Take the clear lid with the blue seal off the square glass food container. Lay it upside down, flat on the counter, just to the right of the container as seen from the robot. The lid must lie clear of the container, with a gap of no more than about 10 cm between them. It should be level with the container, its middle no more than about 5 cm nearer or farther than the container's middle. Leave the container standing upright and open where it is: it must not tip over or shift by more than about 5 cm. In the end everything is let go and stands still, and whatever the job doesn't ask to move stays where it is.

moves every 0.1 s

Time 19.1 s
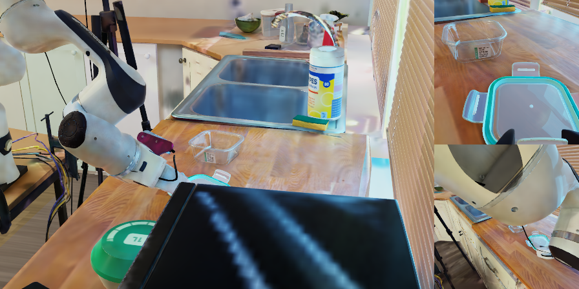C523 R480641515553567552571499429049e372536553

hold
R498501499
R498501499
R498501499
R498501500500500501517
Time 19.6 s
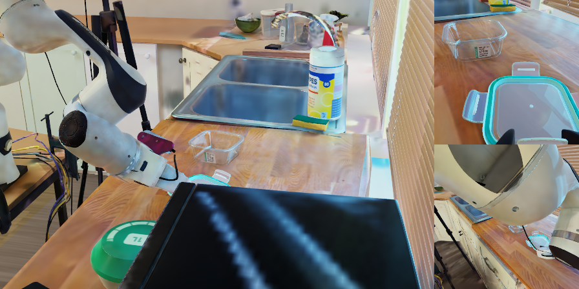C523 R480641515553567552571499430052e372536553

R498501500500500501517
R498501501501500501511
R499501502
R499501502
R499501502
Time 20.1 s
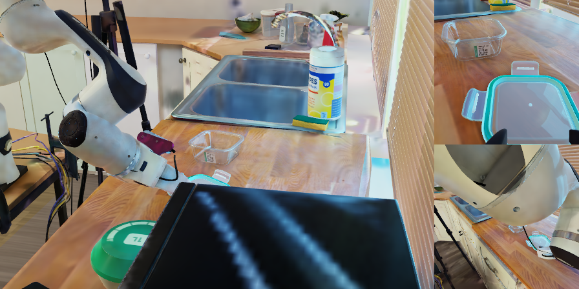C523 R480641514552567552571499430065e372536553

R497486501501500501515
R496470499501500501515
R491448494500500500507
R486427488
R487434490
